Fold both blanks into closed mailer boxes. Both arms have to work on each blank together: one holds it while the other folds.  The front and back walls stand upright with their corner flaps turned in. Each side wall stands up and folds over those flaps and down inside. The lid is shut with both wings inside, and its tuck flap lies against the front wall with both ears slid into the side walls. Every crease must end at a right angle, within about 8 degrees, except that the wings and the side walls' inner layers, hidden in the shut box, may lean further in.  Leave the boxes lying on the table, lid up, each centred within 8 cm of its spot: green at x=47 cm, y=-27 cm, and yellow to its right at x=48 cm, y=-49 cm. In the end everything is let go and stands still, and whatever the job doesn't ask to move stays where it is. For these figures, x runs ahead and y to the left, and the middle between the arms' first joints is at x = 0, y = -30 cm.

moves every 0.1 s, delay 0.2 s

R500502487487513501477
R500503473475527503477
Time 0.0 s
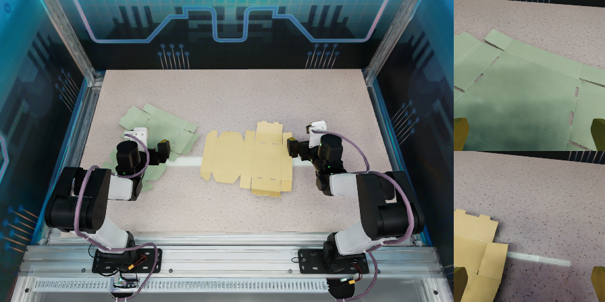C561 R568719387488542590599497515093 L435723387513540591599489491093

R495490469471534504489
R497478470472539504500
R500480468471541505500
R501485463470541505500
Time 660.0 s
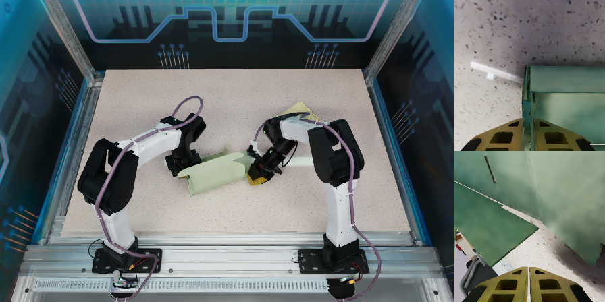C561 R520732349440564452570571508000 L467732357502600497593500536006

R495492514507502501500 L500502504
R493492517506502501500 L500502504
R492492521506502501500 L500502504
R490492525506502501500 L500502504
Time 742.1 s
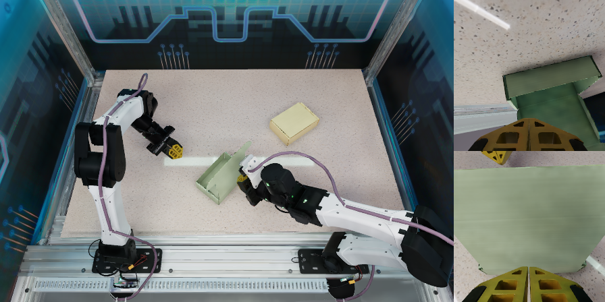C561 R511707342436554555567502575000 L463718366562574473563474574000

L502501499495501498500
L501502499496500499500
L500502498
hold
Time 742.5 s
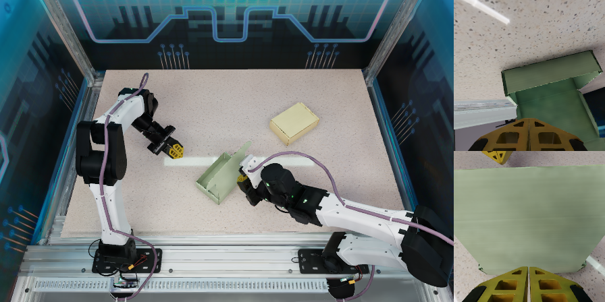C561 R511707342436554555567502575000 L464718366564571470563475574000

hold
hold
L505501488506499497500
L510501476512498494500
L512498463516497492500
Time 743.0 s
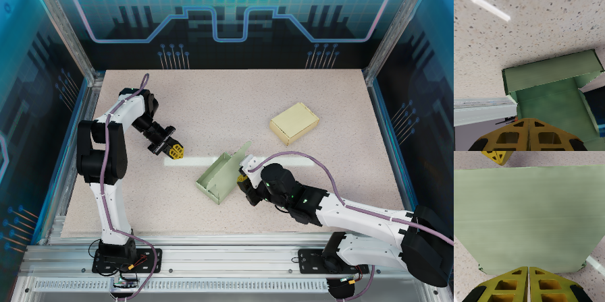C561 R511707342436554555567502575000 L464718365564570469562475574000

L516489465522496491500
L522489474523495492500
L527494478520495493500
L530498481518495494500
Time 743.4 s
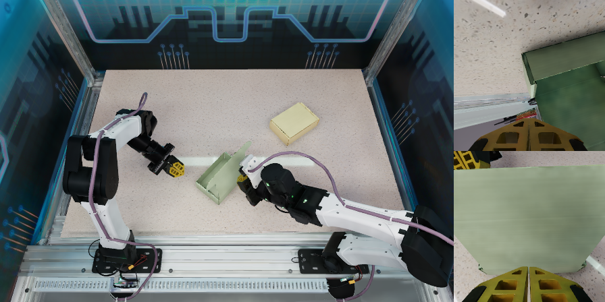C561 R511707342436554555567502575000 L467719350569568475560467573000

L530499481517495494500
L528497488514495495500
L526495496511495496500
L525495502508495496500
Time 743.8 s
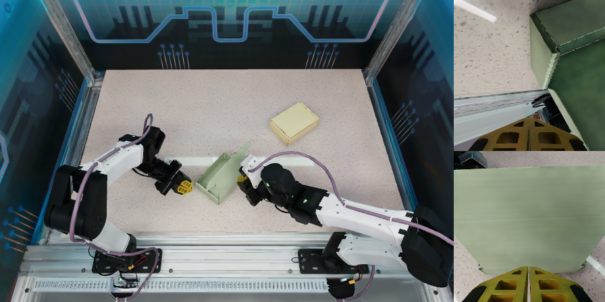C561 R511707342436554555567502575000 L475720337571568482558457569000

L524497500507496497500
L516497502507496497500
L509496506508497498500
L509495516509496498500
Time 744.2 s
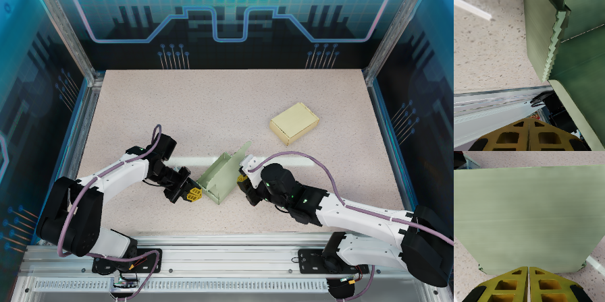C561 R511707342436554555567502575000 L482720332572567483557456569000

L513496521509497498500
L515496523509497498500
L515496525508498499500
L512494523509498499500
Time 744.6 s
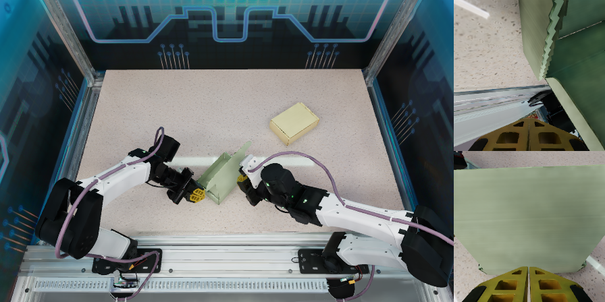C561 R511707342436554555567502575000 L484720332573567484556456570000

L509494520509498499500
L497495511509499499500
L487495505508500499500
L476494515505501501500
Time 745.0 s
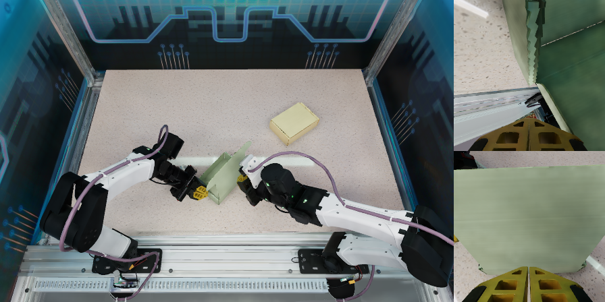C561 R511707342436554555567502575000 L486721334573567483556456570000

L467493524501501502500
L465491533499502502500
L465493533497504502500
L466495532493505504500
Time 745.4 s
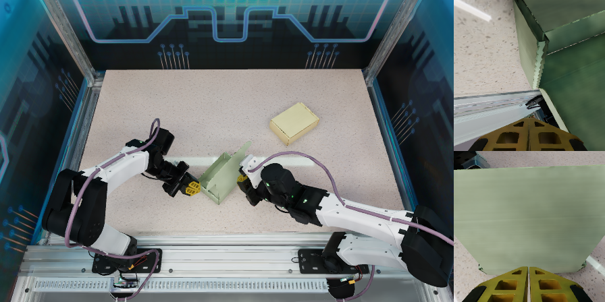C561 R511707342436554555567502575000 L477720342571568484556459572000

L467497534490505506500
L468500541490505507500
L467503543490504509500
L475503524493504508500
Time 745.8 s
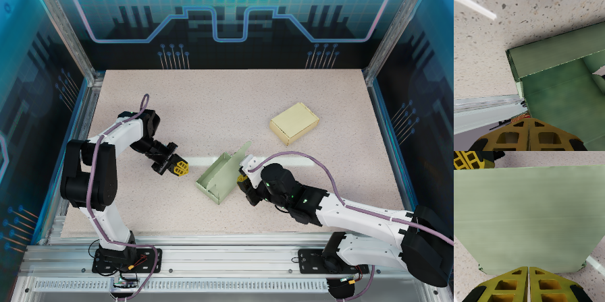C561 R511707342436554555567502575000 L468719357570568477557467575000

L484502505495503506500
L491500490496503505500
L493500492498502504500
L494501496500502504500
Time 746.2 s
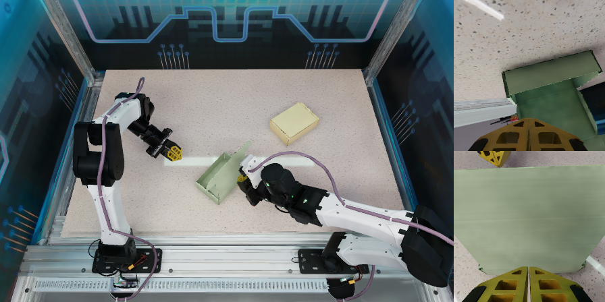C561 R511707342436554555567502575000 L463719364567568471559473576000

L494502498501502504500
L495502499501501503500
L497501500
L498500500
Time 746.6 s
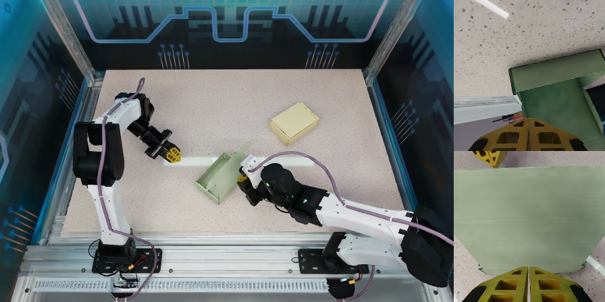C561 R511707342436554555567502575000 L462719363566569470561475575000

hold
hold
hold
hold
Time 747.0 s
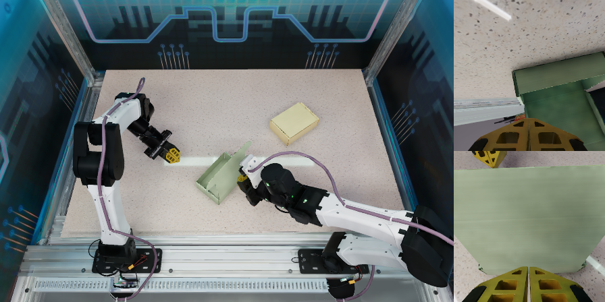C561 R511707342436554555567502575000 L462720363564570470562476575000

hold
L508498489506499497500
L516497478512498494500
L523495467516498492500
L528491470519497490500
L535492477518496489500
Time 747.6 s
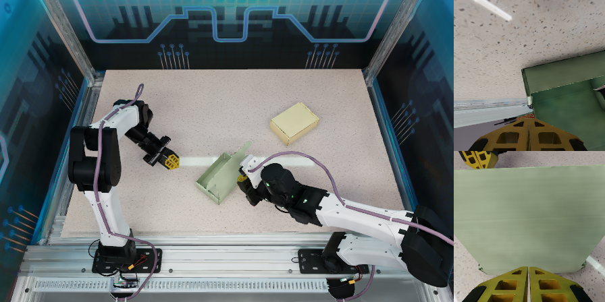C561 R511707342436554555567502575000 L462720354565571473561472574000

L539496482516495490500
L541497485514495490500
L542496485513495490500
L544495488509496491500
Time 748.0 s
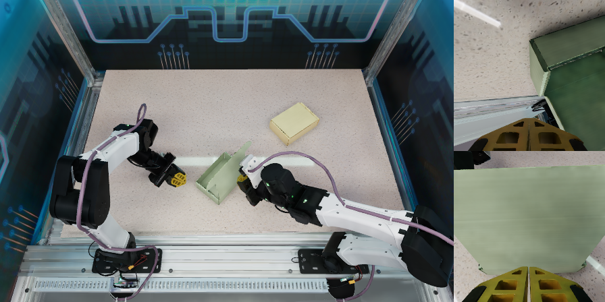C561 R511707342436554555567502575000 L470720343568571483559460570000

L546495490506497492500
L540495504504497494500
L530496515503497495500
L521496521504497496500
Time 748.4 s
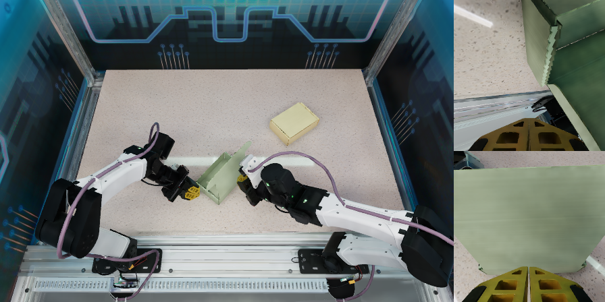C561 R511707342436554555567502575000 L482720333571569486558454567000

L517497521504498497500
L517495521504499497500
L518494521505500496500
L516495518505500497500
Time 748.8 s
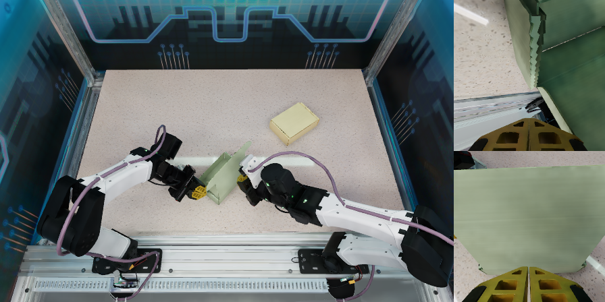C561 R511707342436554555567502575000 L485721336572569487556455570000

L513496515505500497500
L512496513505500497500
L511495513505500497500
L511495513505500497500
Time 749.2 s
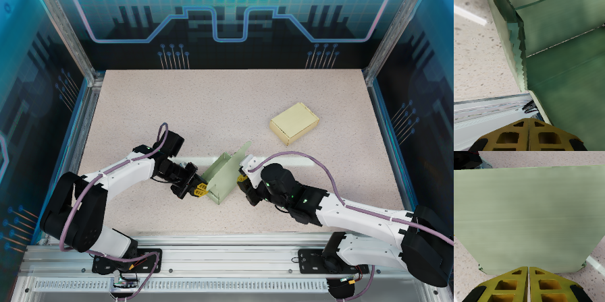C561 R511707342436554555567502575000 L486721337572569487556454570000

L511496512505500497500
L510496511504500497500
L507497508503500498500
L504498505
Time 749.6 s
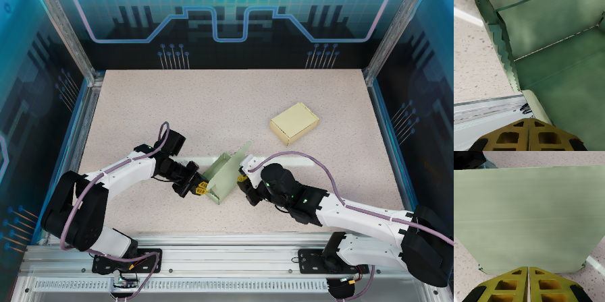C561 R511707342436554555567502575000 L488720339573568489555452568000

L502499502
hold
hold
hold
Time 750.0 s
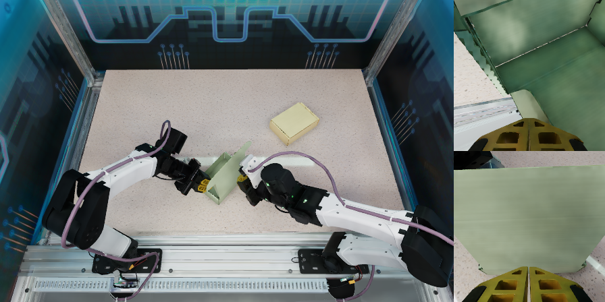C561 R511707342436554555567502575000 L489719341574567491554450568000

hold
L490500492499501500500
L481500485499502501500
L468499493496503502500
R499499500 L458498500492504503500
R493499506501499500500 L454496509489504503500
R487498512 L458494512487506502500
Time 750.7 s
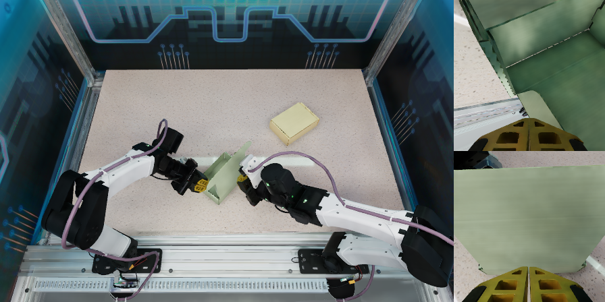C561 R511707342436554555567502575000 L484720342572569491555451568000

R482499517501498500500 L461496514484506503500
R480499520 L463497517481506504500
R478499521502498503500 L464498524480505505500
R476499521503498504500 L463499526480505506500
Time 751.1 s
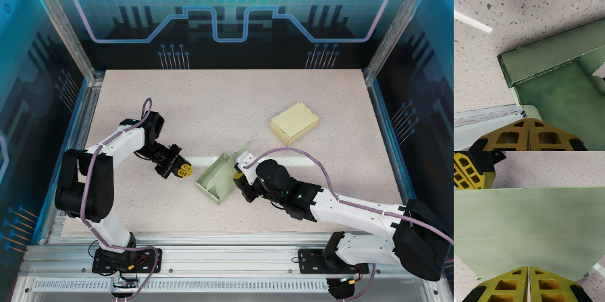C561 R507707346437554555567502575000 L470719356569571484557461572000

R476504520503498504500 L473499509483504504500
R477508519503498503500 L484498491487503502500
R484505514502498503500 L492496476488502501500
R490502509502499503500 L494495478490502501500
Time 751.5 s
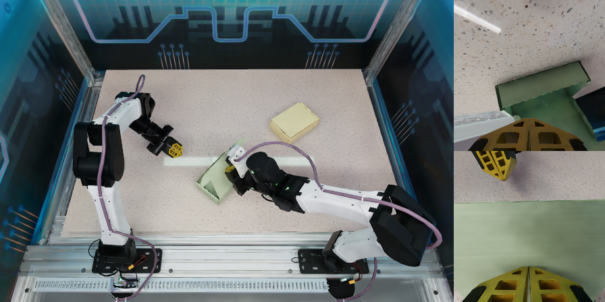C561 R500709351436553555566502575000 L462721369565572478560469574000

R495498505502499503500 L495496481491501500500
R496498504 L496496482492501500500
R497501503 L496496483492501500500
R497502503 L497496483492501500500
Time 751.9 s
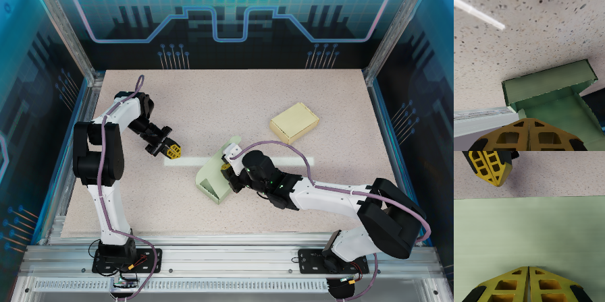C561 R499709353435552556566502575000 L462720368565572476560471574000

R498502502 L497497484493501500500
R499502501 L497497487494501500500
L498498490496500500500
L498500493497500500500
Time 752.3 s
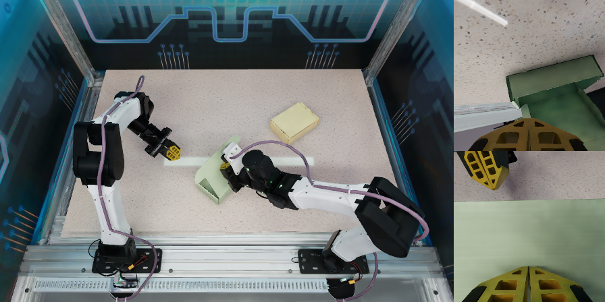C561 R498709353434550555565502576000 L462720365565571472562473574000

L498500496
hold
hold
hold
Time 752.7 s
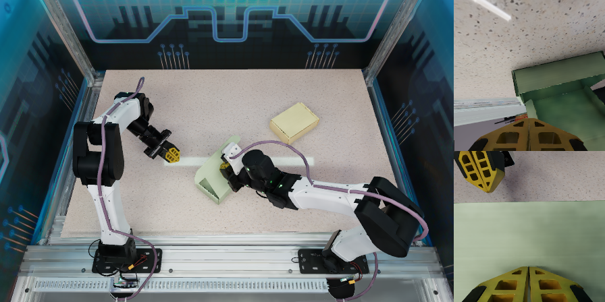C561 R498709354434550555565502576000 L461719363564570470562476575000

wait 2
R495505504
R490508509
R486513512499500498500
R485512513498500498500
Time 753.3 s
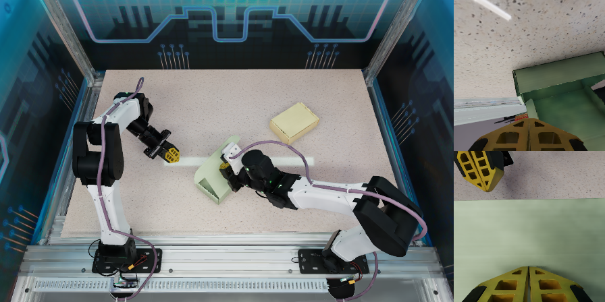C561 R497711354434552555565502576000 L461720363565570470562476575000

R486512512498500497500
R487514510497500497500
R491518507497500496500
R495522504496500495500
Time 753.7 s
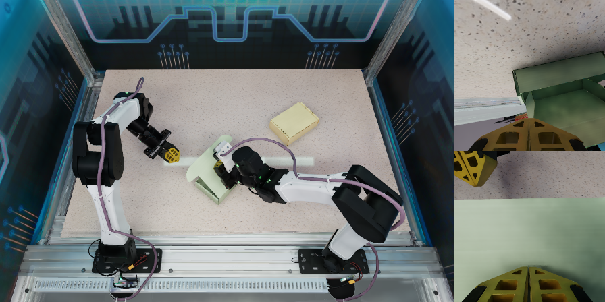C561 R493716358436555554565502576000 L461720363565570470562476575000

R499522501495500495500
R501520499495500495500
R504516496495500495500
R507514494495500494500
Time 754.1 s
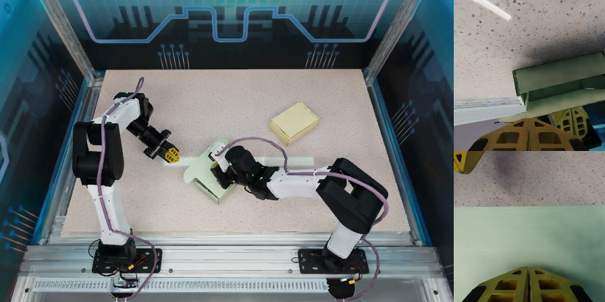C561 R491722360438560552565502576000 L461720363565570470562476575000

R507512494495500495500
R506511494496500495500
R505509495497500496500
R504508496497500496500
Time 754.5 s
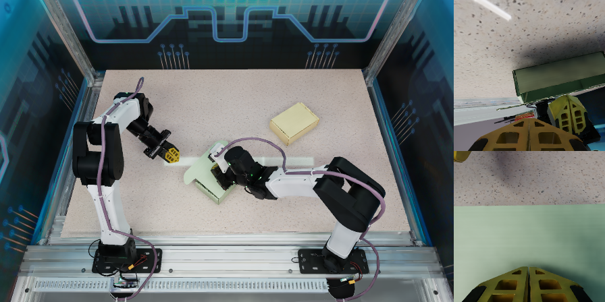C561 R491724359440562551565502576000 L461720363565570470562476575000

R504508496497500496500
R504508496497500496500
R504507496497500497500
R503505497
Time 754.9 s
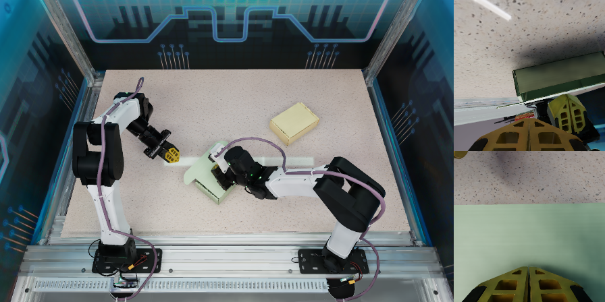C561 R491725359440563550565502576000 L461719363565570470562476575000

R501503498
hold
hold
hold
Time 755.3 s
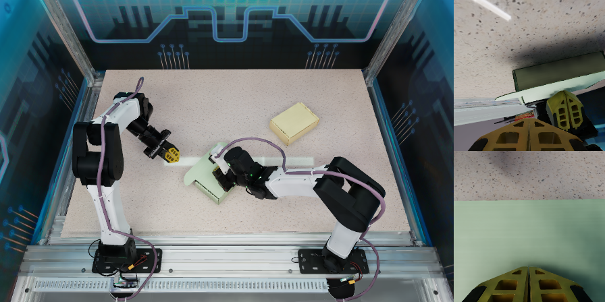C561 R492726358442565549565502576000 L461719363565570470562476575000

hold
R504493502494499501500 L501502498508497501500
R509487504488498501500 L503503496516495502500
R512485511482498503500 L504501492521493503500
R512485514479497504500 L505498497524492503500
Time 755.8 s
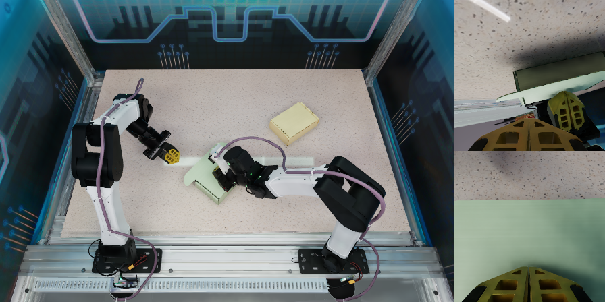C561 R493725359442567545565505576000 L461720360564572473561473575000

R510488513477496505500 L505500499524492502500
R509494510475495505500 L507502499524492502500
R509503507472494503500 L508502500524492502500
R510506504471493502500 L508500501524492502500
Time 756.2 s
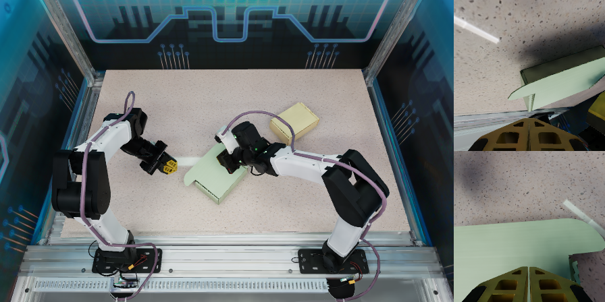C561 R496718369438570536565519574000 L460719354564577492556460573000

R510503504471493503500 L509500507523492502500
R510500503472492504500 L510502512522491501500
R508504499472491504500 L511503515521490501500
R505509495472489504500 L512502515521489500500
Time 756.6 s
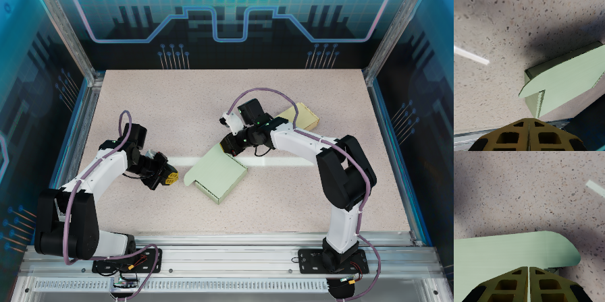C561 R498717378434573518562539568000 L462720348561578512553448567000

R503513491471488504500 L512499516521489500500
R503513489470488504500 L511497517522488499500
R503511492471489505500 L512497516522489499500
R504509494471490505500 L512496514521489498500
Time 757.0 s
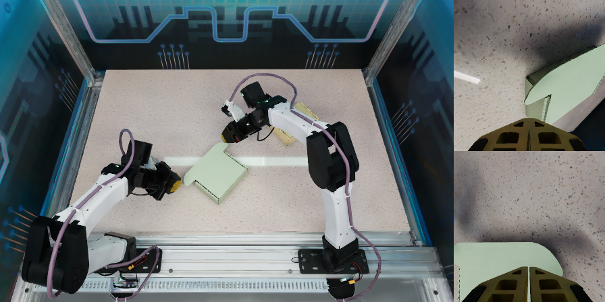C561 R498718384431572497555556562000 L464723345558577528549440563000

R504506491479492504500 L510492516517492498500
R504503487486495503500 L508488520513494497500
R503510480490497502500 L507494523511496497500
R500518483493498502500 L508505520510498497500
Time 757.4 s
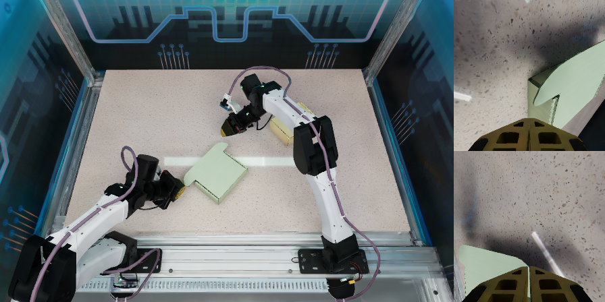C561 R498722390429567480549568554000 L466726344555573541546432558000

R499524484493498501500 L509512517507499497500
R498524485494498501500 L509513516506499498500
R497520487495498502500 L511505519507499497500
R497521485495499502500 L512501520508500497500
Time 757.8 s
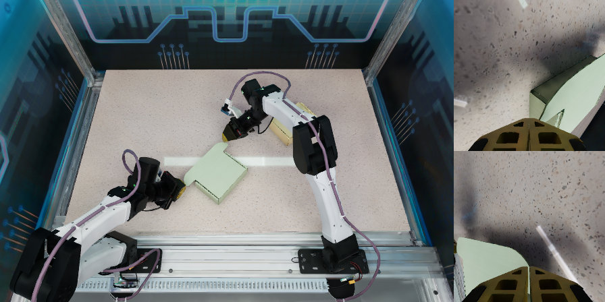C561 R499725388429566478549570552000 L466732345554573543545432558000

R496519484494499501500 L511499519508500497500
R495516484494498501500 L511499517507500498500
R494510485495498501500 L510498515506500498500
R495510484495499501500 L510498514506500498500
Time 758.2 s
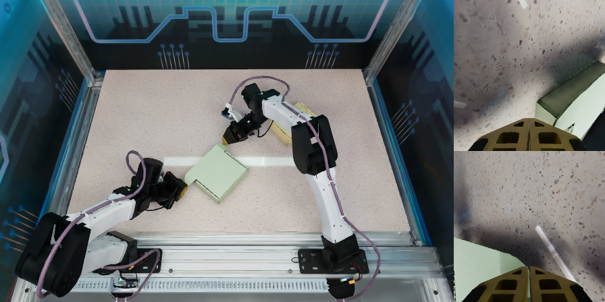C561 R499729387429566477548570553000 L467734347554572544545431557000

R496510484494499501500 L508496513506499498500
R498509484493499501500 L508496512505499498500
R497504487494499501500 L507496511505500498500
R497504487494499501500 L507496511505500498500
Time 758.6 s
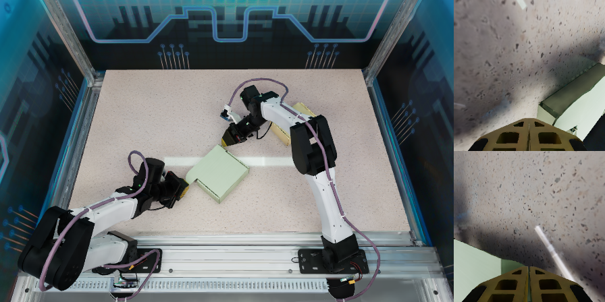C561 R498731386429566477548570553000 L468735348554571544545431557000

R497504487494499501500 L507496511505500498500
R498505488494499501500 L506496510505500499500
R499504490495500500500 L506495509504500498500
R499502493497500500500 L505493509504500498500
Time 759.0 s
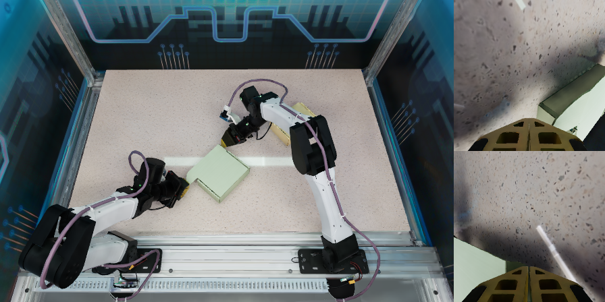C561 R498731385428565475547571552000 L469735348554571544545431557000

R500502496 L503494507503499499500
L502496505
L502496503
L501497503
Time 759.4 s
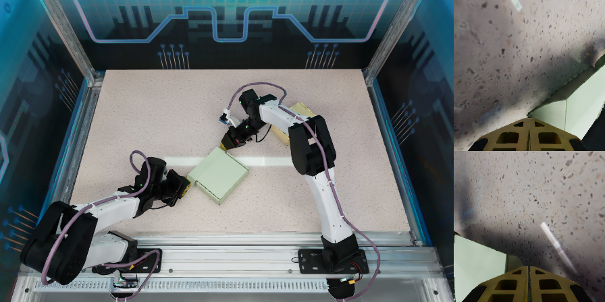C561 R497732383428564473547573550000 L470734350555569546544429555000

R501499501 L501498502
R501499501 L501498502
L501498502
L501498502
L501498502
R500498501 L501498501
R500498502
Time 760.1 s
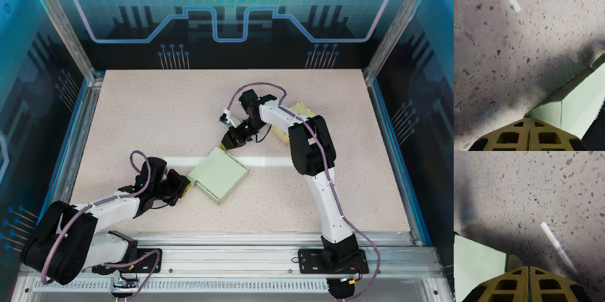C561 R497732383428564473547573550000 L470734350555569547543428554000

R500498502
R500498502
R500498502
R509493507 L496497488499503500500
R517487513501501500500 L492493477498505501500
R519479512508503498500 L488486482500518502510
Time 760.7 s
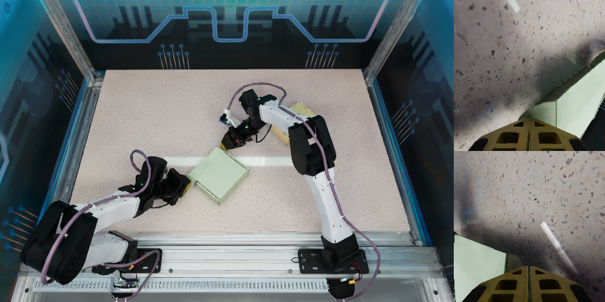C561 R497732383428564473547573550000 L470734350555569547543428554000

R520474510514505497500 L486485489501530503510
R518470503519506495500 L484487497500538505507
R514462506524507495500 L489485497501544504500
R508464499532509494500 L499490494500547501518
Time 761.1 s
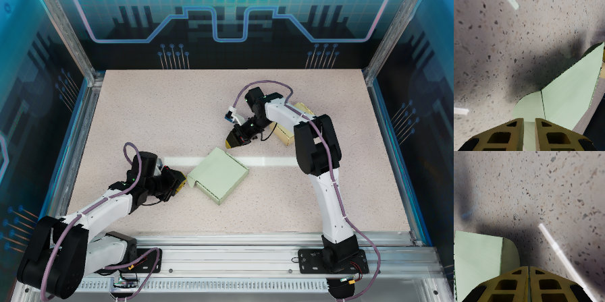C561 R504729382429567478551570550000 L464727353558570541554429545009

R504472487536510492500 L506496493498548498518
R500479473537510491500 L511499493496548497509
R496478474540510492500 L510498494495547495500
R495482484538510494500 L509494496495546494500
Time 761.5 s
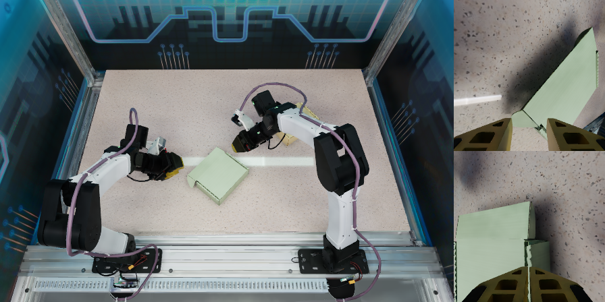C561 R507721371434575499558552563000 L464724361566573516571432517026

R495486491535510495500 L508493495494544494500
R494489496533510495500 L513496493495543493513
R495491494531509495500 L519498490496542492513
R495490491530508496500 L524501490497540492506
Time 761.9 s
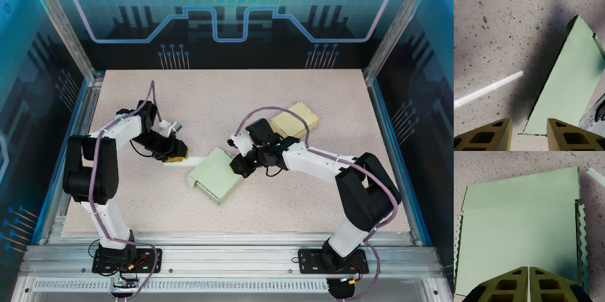C561 R506721358440577519562530573000 L466724370567574493573433487030

R495488489530508498500 L526502492498539493500
R496486498523507500500 L519507487496526495500
R497484509517507502500 L510512480493514497500
R498481520512508504500 L503515471489506499500
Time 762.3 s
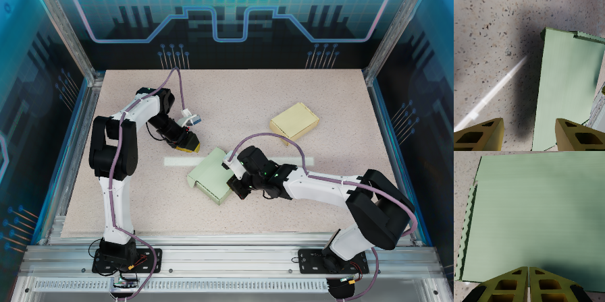C561 R503724344445576534561508579000 L477725378562573472557433452039

R499482519510507504500 L501518471488503500500
R499484516509506504500 L500517472488502500500
R499484515509506504500 L500514477490502499500
R499484515508506504500 L499510482491501499500
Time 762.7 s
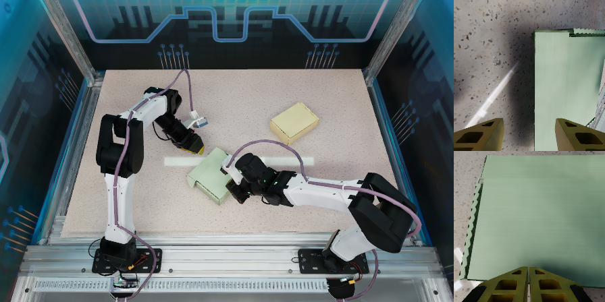C561 R503724345446575538562506578000 L478728374560573467555432451039

R499487512507505503500 L498508483491501499500
R500491508505503502500 L498508482491501499500
R500496505503502501500 L498508482491501499500
R501499502 L499507484491500499500
